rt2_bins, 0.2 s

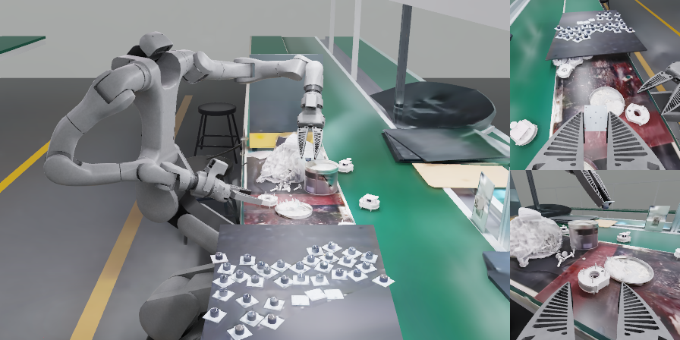R 320 64 43, 65 65 -39, 71 -71 0, 83. L 483 200 179, 13 -63 -76, -98 -20 0, 40. Camera 963 -1665 818, -32 88 -34, 94 35 0

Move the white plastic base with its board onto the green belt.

0 129 132 127 128 128 128 75 128 128 128 128 128 128 195
